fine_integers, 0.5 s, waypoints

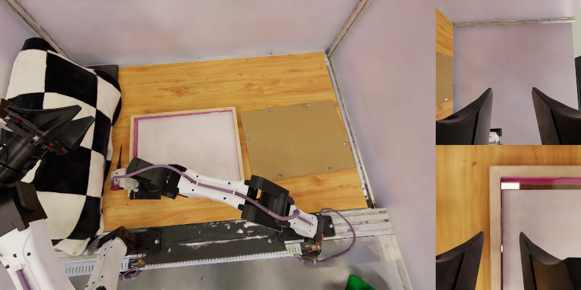R 178 238 62, -1 69 -73, 100 0 -1, 40. L 282 259 442, 81 -58 -3, 1 -3 100, 44. Camera 59 -8 844, 32 -2 -95, -8 -100 -1
17832,23778,6179,-17767,-17730,-6942,4002,28219,25869,44182,14748,7369,7482,4403

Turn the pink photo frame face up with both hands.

16963,26225,5891,-17740,-17636,-7063,4028,28237,25878,44176,14749,7363,7487,4450
